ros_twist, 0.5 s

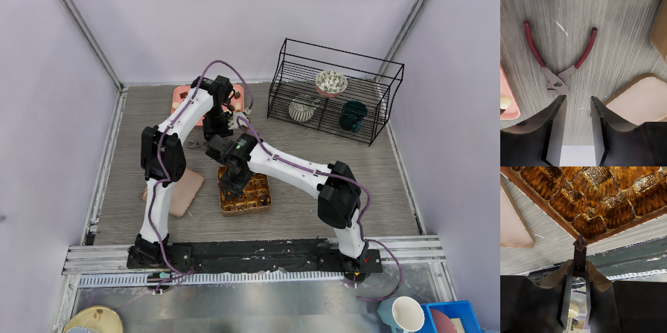R 181 80 126, 5 13 -99, -52 -85 -14, 14. L 408 157 96, -1 -7 -100, -99 -14 2, 27. Camera -133 0 939, 45 2 -89, 2 -100 -1

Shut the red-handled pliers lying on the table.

right_twist: {linear: {x: -0.001, y: 0.001, z: -0.028}, angular: {x: -0.05, y: 0.06, z: -0.02}}
right_gripper: {position: 0.000}
left_twist: {linear: {x: 0.015, y: 0.007, z: -0.028}, angular: {x: 0.04, y: 0.02, z: -0.13}}
left_gripper: {position: 0.028}
